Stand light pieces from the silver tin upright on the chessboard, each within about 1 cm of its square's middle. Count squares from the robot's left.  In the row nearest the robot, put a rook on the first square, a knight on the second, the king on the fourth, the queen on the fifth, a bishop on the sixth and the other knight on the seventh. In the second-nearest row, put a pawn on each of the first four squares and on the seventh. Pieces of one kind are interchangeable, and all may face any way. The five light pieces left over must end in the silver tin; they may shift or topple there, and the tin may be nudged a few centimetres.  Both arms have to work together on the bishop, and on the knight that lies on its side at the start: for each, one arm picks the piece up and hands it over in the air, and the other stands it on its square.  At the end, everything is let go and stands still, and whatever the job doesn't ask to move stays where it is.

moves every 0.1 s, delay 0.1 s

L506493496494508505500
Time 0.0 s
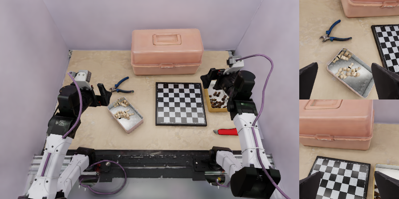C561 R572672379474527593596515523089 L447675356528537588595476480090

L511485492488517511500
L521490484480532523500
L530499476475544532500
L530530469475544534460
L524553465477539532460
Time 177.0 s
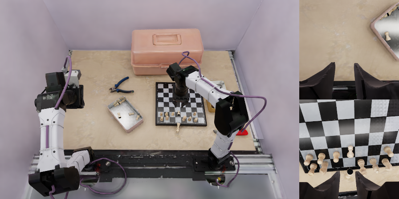C561 R540717361506599513600495494025 L421687348500582558600500500032

R505505498499503494500
R505505498499502495500
R505504497499502496500
R504501498499501497500
R503500498
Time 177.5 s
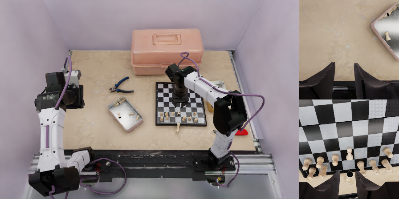C561 R541719362510599513599491491025 L421687348500582558600500500032

R501500498
R501499498
R501499498
hold
hold
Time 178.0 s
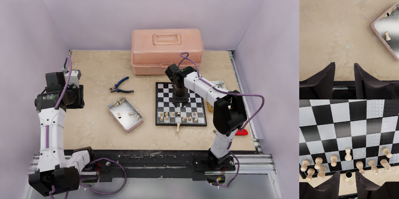C561 R542719361512599513599490491025 L421687348500582558600500500032

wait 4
R499502500
R499505499
R500513497
R501521496
R500526495
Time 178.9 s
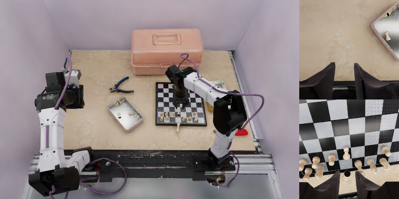C561 R543722359514599510599487491025 L421687348500582558600500500032

R497524499502500502500
R495520503503500503500
R494517504504500503500
R495515504504500503500
R495514503503500503500
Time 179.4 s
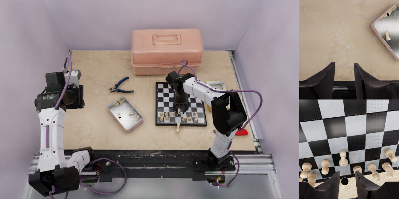C561 R544728357514599509599487492025 L421687348500582558600500500032

R495512503503500502500
R495510504503500502500
R496511502502500502500
R496512501
R497511502
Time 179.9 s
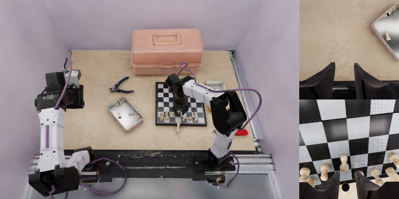C561 R544732356513599510599488492025 L421687348500582558600500500032

R496508502
R496505503
R496504503
R496504502
R497504502
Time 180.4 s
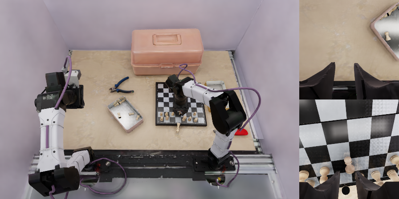C561 R544733357513599510599488492025 L421687348500582558600500500032

R497503501
R497502501
R498501501
hold
hold
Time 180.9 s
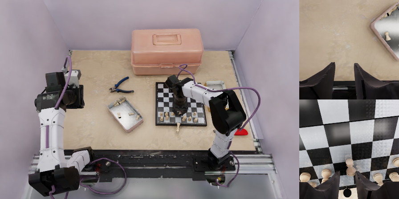C561 R543734357512599512599489492025 L421687348500582558600500500032

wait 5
R502500500
R503500501
R504499502
R506499503
R505499502
R504499502
R504499501
R503499501
R503499501
R503499501
R503500501500499500483
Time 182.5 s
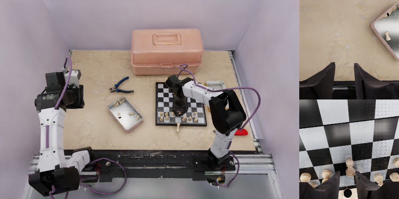C561 R543734357512599511599489491025 L421687348500582558600500500032

R502500501500499500483
R501500500500499500488
R501499500500499500494
R501499500500499500494
R500499500500500500494
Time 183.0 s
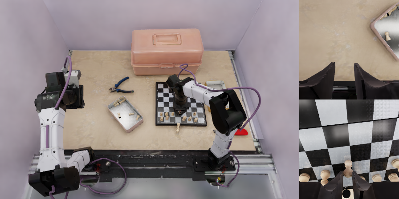C561 R544734357511599511599489492014 L421687348500582558600500500032

R500495500
R500490500
R500477501
R499464502
R499449503 L507498502501503500510
R499438502 L514495504502506500510
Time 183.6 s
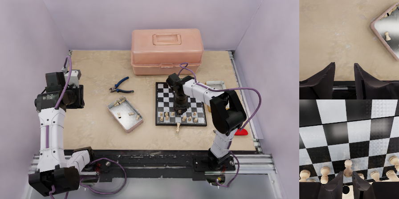C561 R543729358512599510599489492014 L421687348500582558600500500034

R500432499504498501490 L532492508505516500508
R501431497505496500490 L548489512508524500500
R499434498511486500490 L568485518511535498500
R497437501518478500490 L581482521513542496500
R490439505529465503490 L595480526515550493500
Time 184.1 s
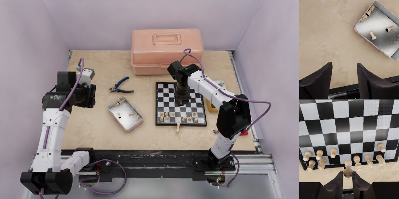C561 R542710361508598518600492497014 L436685351516578560597500474041

R483437511538456506490 L605480529516555491500
R478447519545448515490 L614484531516560488500
R472456528549443522490 L620485530516563486500
R463468533549440531490 L620488529514564483485
R456470538548438539490 L618491525513564481485
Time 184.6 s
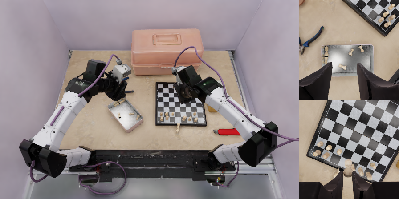C561 R540696360476583549588498547014 L475682362561567542558497419040

R451468537544440544490 L607491519510560480488
R447463531541441546490 L598490511508556480500
R450469521535448542490 L580494503505548482500
R455483512529454536490 L564501494502541485500
R467500502523466526490 L540514485498530491500
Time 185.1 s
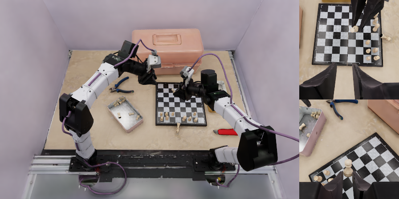C561 R530700372416538539546511588014 L515681377588548496494503400027

R477508499519477518490 L523523482496521494500
R485497499517485512490 L510519480496514497500
R489485501514491508490 L505511483496509497500
R491478503512494506490 L504510484495507498500
R493481501508495505490 L503512484494506499500
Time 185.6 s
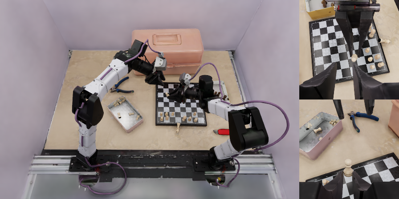C561 R525707371407523527529506595014 L520685376588544485480505402027

R495485500506496504490 L503512485494505500500
R496487499504496503490 L503513486494505500500
R496490499503497503490 L503512486495505500500
R497493500 L503512486495505500500
R498494501 L503512486494504500500
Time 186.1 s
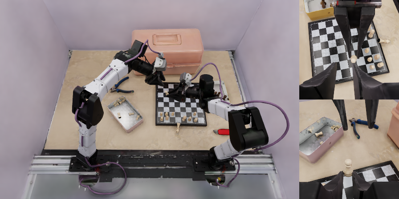C561 R524703371405518525526501597014 L520685376588544484479506402027

R500497501 L503511486494504500500
L503509488495504500500
L503504492497503500500
L501503495498502500500
L499504497
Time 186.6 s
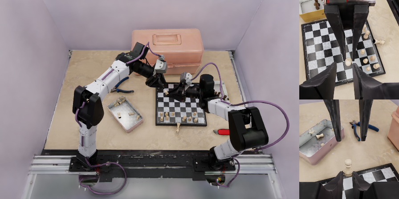C561 R524702371405517525525501597014 L521687373588543479475502403027

L499503499
L499502500
L499502500
hold
hold
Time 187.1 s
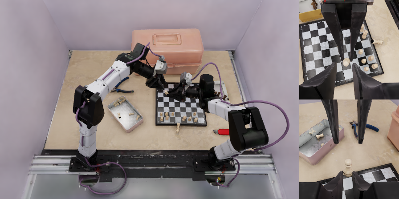C561 R524702371405517525525501597014 L521688372588543478475501403027

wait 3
L499503502499500498500
L499507502499500497500
L501513503498500494500
L504512504499500493500
L505506506501500492500
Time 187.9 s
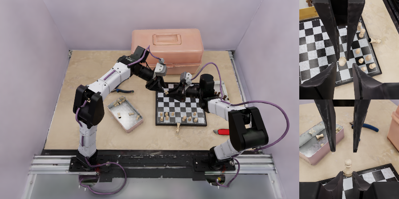C561 R524702371405517525525501597014 L521694370587541475474497404027

L506499507502499493500
L506497507503499494500
L505498506502499495500
L505498505502499496500
L505497504502499497500
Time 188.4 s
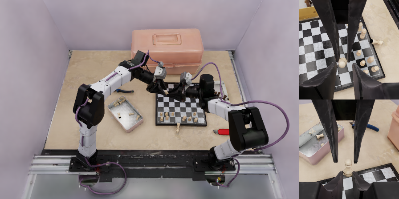C561 R524702371405517525525502597014 L522697371589538475474498404027

L505498503502499497500
L506500502502499497500
L504499502
L503496503
L504492503
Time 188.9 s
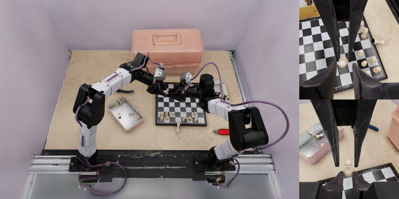C561 R524702371405518525525501597014 L523700371590537476474499403027

L503491503
L503492502
L502492502
L502493501
L501494500
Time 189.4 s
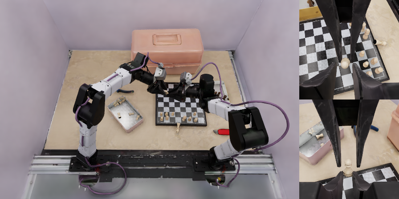C561 R524702371405518525525501597014 L523699372590536477475500403027

L501494500
L500495499
L500495499
L500495499
L500495499
L500495499
L500496500
L499496500
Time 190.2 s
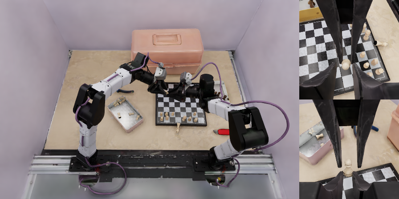C561 R524702371405518525525501597014 L524699372590536477475500403027

L499497500
L500498500
hold
hold
hold
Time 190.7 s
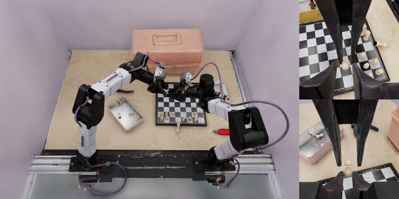C561 R524702371405518525525501597014 L524698372591536477475501403027

L500501500499500501480
L500501500499500501480
L500500500499500500486
hold
hold
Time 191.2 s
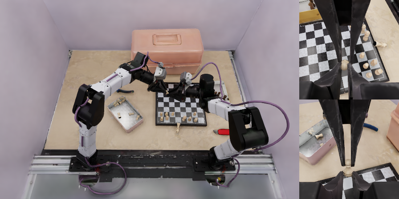C561 R524702372405518525526501597014 L524698372590536477475500403010

hold
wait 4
R499500500500500500518
R499500500500500500518
R500500500500500500516
hold
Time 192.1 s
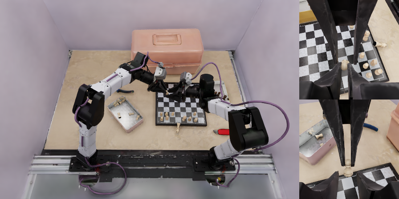C561 R524702372405518525526501597031 L524698371590536477475500403010

hold
hold
hold
R503498499
R505497498
R512493496
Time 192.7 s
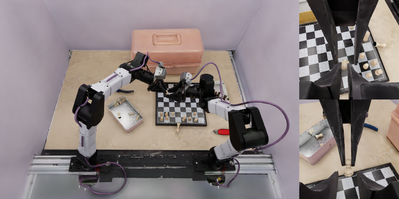C561 R524702372405518525526501597031 L524697372591535477475500403010

R517491494
R529481490499503497500
R537472486498506495500
R554463481495515489500
R567461476491523485500
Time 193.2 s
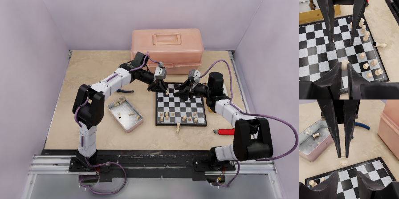C561 R536691371408519535535497594031 L524697372591535477475500403010

R584478471482535480500 L510497493502495507491
R595499467473544478500 L521493485503490514491
R606524463463551479500 L540494472504480528491
R612537460457555481500 L552492463507471538491
R610539458455554486500 L546500469507469538491
